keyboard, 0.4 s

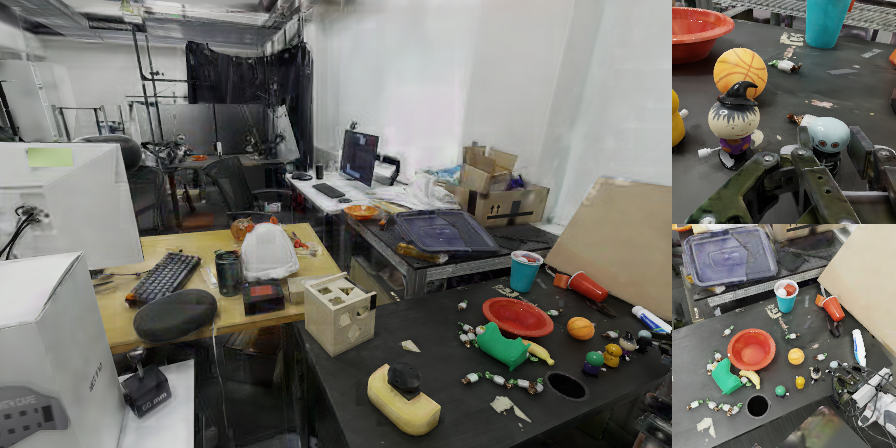R 821 559 690, -53 28 80, 81 -8 57, 30. Camera 603, 0 35 94, 100 -1 0

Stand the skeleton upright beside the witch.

> a1 z22
